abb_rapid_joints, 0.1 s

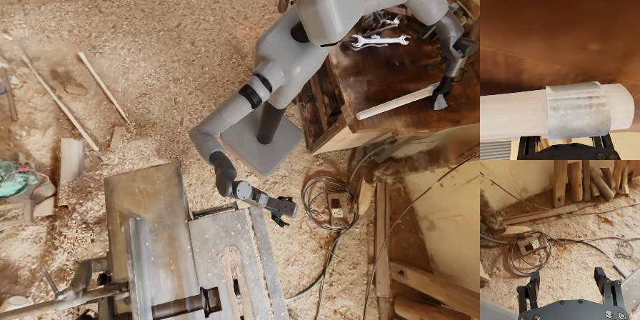R joints -27 43 58 -118 14 56 68, 361 -442 203, 76 27 -59, 36 -93 4, 72. L joints 81 124 -51 -51 101 -27 36, 591 474 53, 49 -18 -85, 43 90 6, 57. Camera 223 -562 1079, -15 17 -97, 75 66 0
T_ROB_R: MoveAbsJ [-26.8,43.0,58.0,-118.4,14.4,56.2,68.2], vmax, fine, tool0;
T_ROB_R: g_MoveTo 72.4;
T_ROB_L: MoveAbsJ [81.2,124.1,-51.1,-50.6,100.8,-26.6,36.1], vmax, fine, tool0;
T_ROB_L: g_MoveTo 57.1;

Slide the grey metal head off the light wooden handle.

T_ROB_L: MoveAbsJ [80.8,123.5,-50.9,-51.3,101.2,-26.6,35.6], vmax, fine, tool0;
T_ROB_L: g_MoveTo 15.9;
